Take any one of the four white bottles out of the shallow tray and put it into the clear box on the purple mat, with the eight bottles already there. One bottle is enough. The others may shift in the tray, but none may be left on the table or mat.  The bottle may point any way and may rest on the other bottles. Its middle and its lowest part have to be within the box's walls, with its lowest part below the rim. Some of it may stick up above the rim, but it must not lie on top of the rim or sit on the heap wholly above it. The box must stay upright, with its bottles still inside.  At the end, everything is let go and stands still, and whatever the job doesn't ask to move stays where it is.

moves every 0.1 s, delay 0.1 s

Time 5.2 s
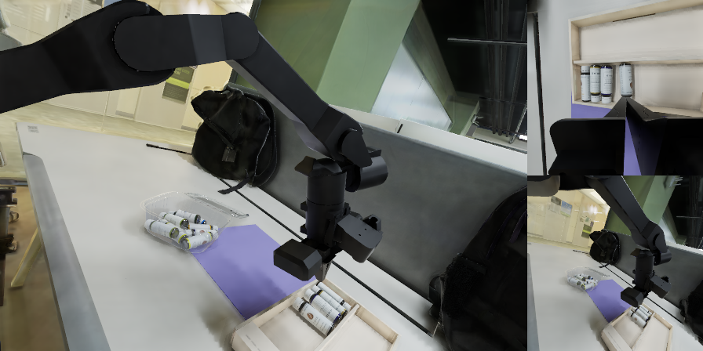C514 R548561344536593504436528428000

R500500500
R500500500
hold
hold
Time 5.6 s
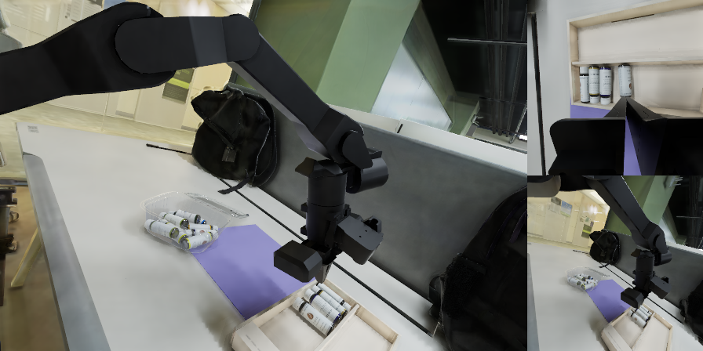C514 R548561344535593504436527428000

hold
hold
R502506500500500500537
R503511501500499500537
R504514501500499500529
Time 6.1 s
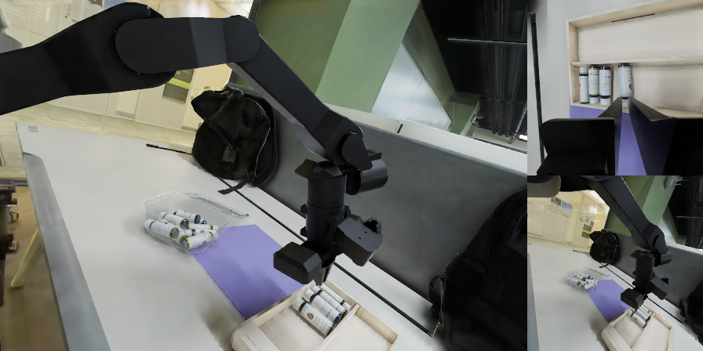C514 R548562344536593504436528429018

R504515500500499500507
R504515500
R505514500500499500500
R504513501
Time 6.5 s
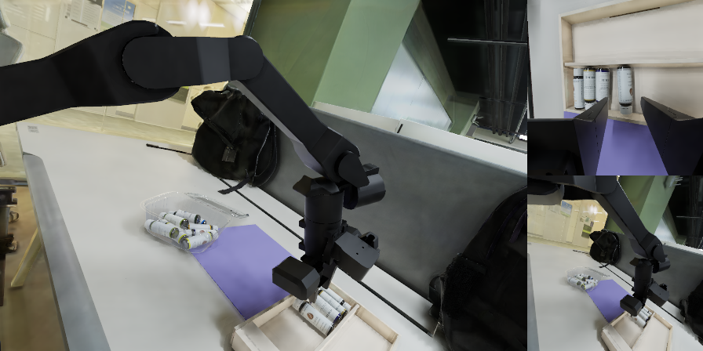C514 R550568344536593504436528428037

R504510501500498500500
R504509501
R503509501
R503508501
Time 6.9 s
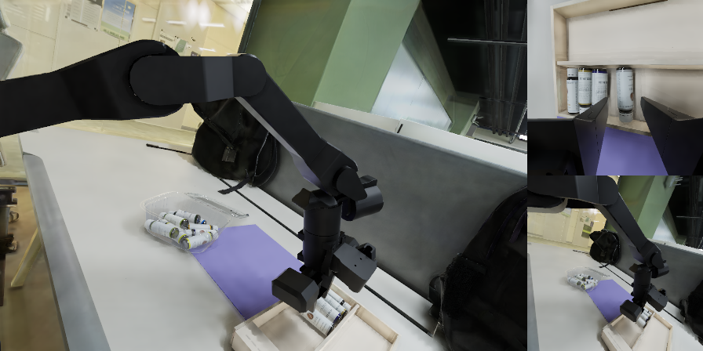C514 R551573344535593504438527427037

R503507500
R503506500500499500500
R502506500
R502505501
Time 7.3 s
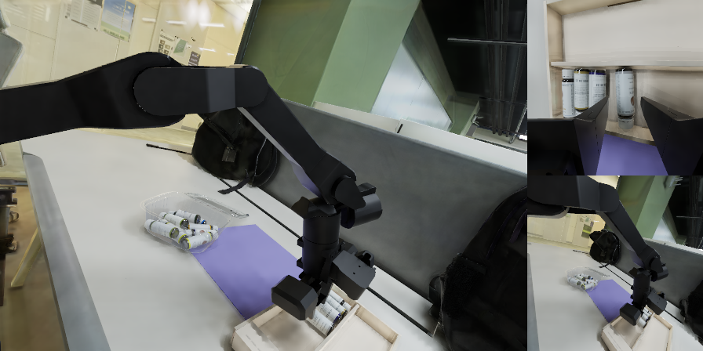C514 R552575344535593504438527426037

R501505501
R502505500
R501504501
R502504500500499500493
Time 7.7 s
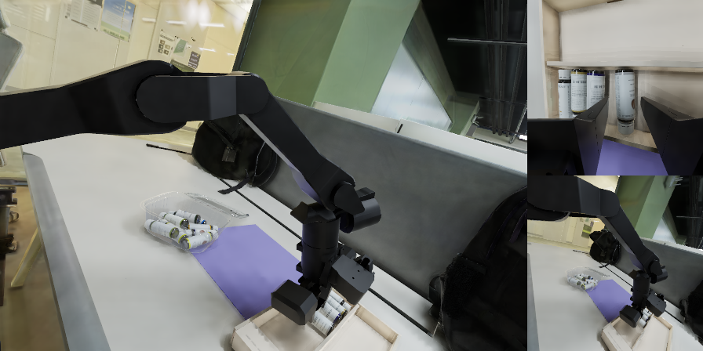C514 R552577344535593505438527426037

R502503501500499500493
R501505501
R502504501
R501505500
